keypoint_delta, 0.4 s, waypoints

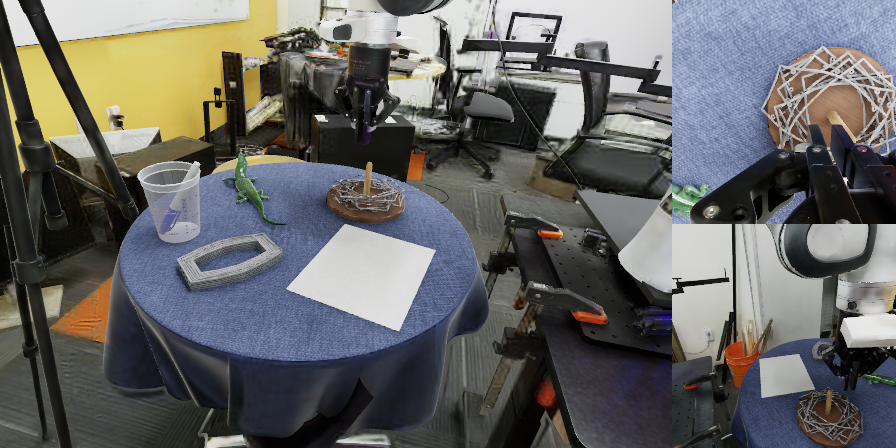R 67 248 747, 1 100 1, 83 -1 -55, 13. Camera 378, 3 52 86, 100 -6 0

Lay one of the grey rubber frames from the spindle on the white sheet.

R520497515518501512474501483
